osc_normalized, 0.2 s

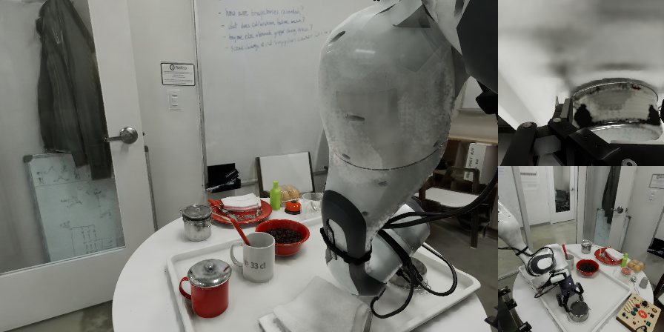R 444 -99 24, -5 -62 -79, 100 -8 0, 82. Camera 127 475 446, 86 -45 -25, -47 -88 -1

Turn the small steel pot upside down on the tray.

[0.000, -0.002, -0.001, 0.000, 0.000, 0.000, 0.00]
